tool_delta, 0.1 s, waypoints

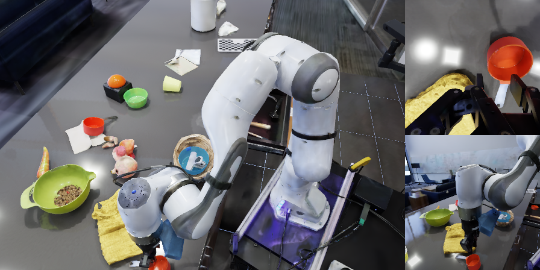R -143 851 309, 1 100 1, -14 1 -99, 34. Camera 928, 0 73 68, 100 0 0

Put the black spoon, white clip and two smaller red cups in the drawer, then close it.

R515494538499499512501
